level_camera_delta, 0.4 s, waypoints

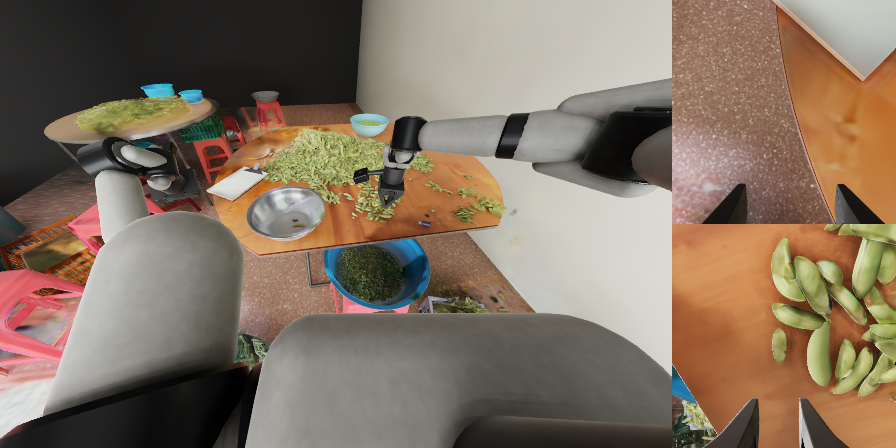R 160 385 465, 0 100 1, 18 -1 98, 17. L -429 340 457, -21 77 60, 94 -1 34, 37. Base. Camera 468, 0 72 70, 100 0 0

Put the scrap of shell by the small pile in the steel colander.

R508540501501501500501 L500500500500500500501 B500500500
